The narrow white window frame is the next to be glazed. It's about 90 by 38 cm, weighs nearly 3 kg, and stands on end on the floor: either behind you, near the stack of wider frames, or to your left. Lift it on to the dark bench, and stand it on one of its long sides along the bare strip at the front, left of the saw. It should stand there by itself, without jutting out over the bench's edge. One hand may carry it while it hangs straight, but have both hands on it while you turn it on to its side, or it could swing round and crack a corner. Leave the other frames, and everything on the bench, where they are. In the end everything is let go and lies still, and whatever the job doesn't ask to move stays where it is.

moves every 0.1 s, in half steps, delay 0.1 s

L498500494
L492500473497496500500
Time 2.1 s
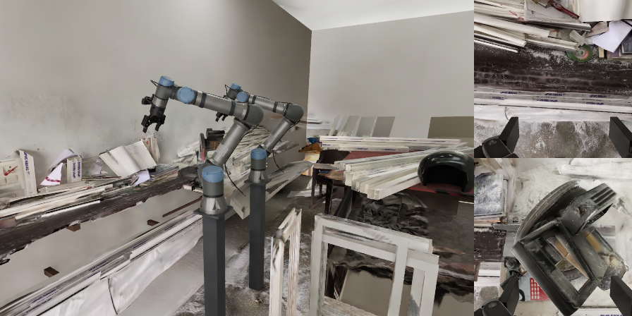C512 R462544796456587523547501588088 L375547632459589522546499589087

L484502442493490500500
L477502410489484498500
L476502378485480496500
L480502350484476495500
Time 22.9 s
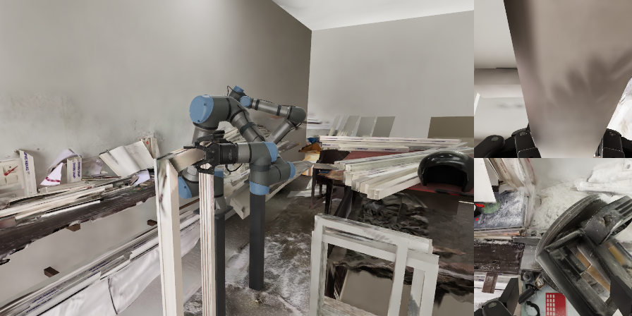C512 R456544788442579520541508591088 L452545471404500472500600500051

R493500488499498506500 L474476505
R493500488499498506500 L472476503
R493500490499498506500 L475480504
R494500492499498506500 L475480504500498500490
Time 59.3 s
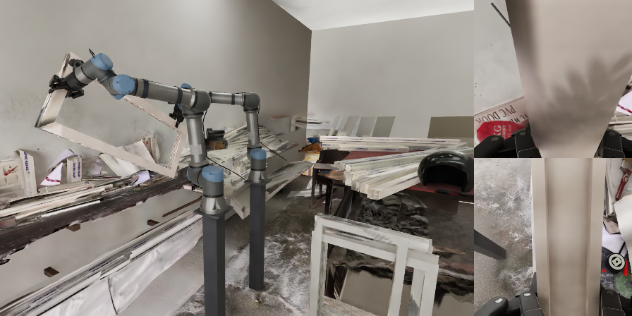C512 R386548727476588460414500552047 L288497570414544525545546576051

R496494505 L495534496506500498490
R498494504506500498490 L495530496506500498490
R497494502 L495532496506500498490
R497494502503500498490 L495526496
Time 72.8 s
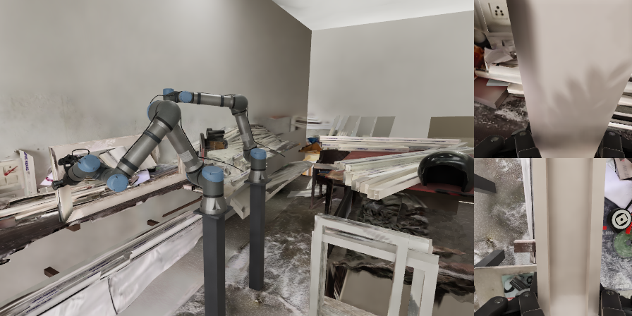C512 R380565726499600500414499551054 L281606568425549545551499586059

R500500500500500500534 L502502499500500500529
R500500500500500500521 L502502499500500500517
R500500500500500500508 L502500499500500500505
hold
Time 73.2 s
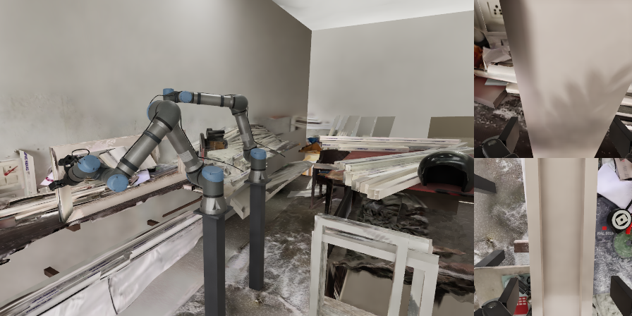C512 R380565726499600500414500551088 L281606568425549545551499586088

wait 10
R500494500 L503498498
R500488500 L508494494
R501472502 L519484488
R501462502 L528476484
R500442500 L542462476
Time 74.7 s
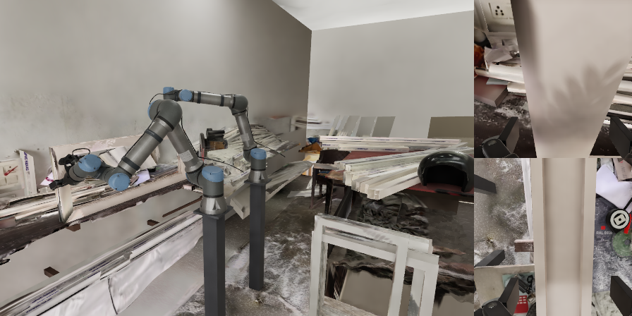C512 R380560727499600499414499551088 L284604566425549545551499586088

R500430500 L550456470
R500420500 L558450464
R500418500 L560450463
R500428500 L553454468
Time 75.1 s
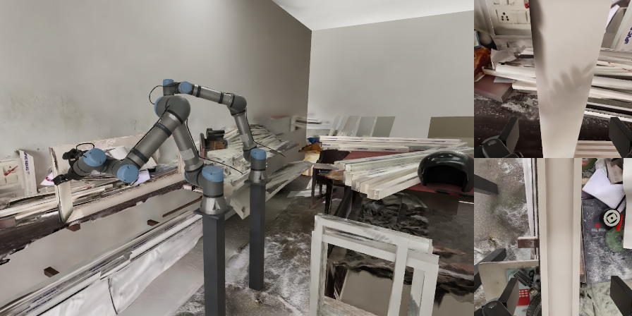C512 R380546727499600499414499551088 L294595560425549545551499586088

R500438500 L545460474
R500460500 L530474483
R499474498 L520482487
R500492500 L508494494
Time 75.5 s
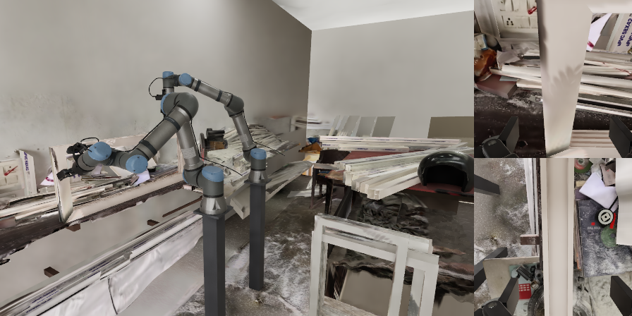C512 R380536727499600499414499551088 L301589556425549545551499586088

L503498498
hold
hold
hold
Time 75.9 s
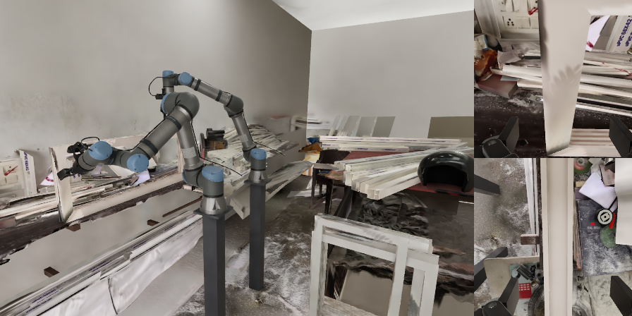C512 R380536727499600499414499551088 L301589556425549545551499586088

hold
hold
hold
hold
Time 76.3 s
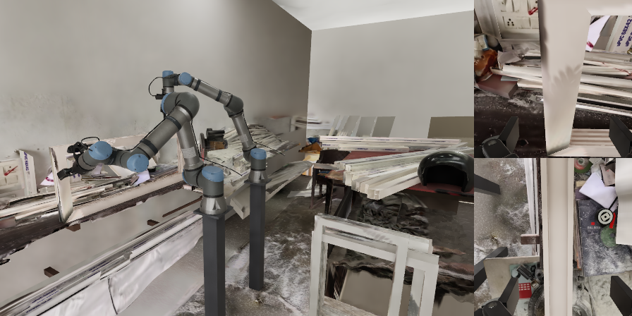C512 R380536727499600500414499551088 L301589556425549545551499586088

hold
hold
hold
hold
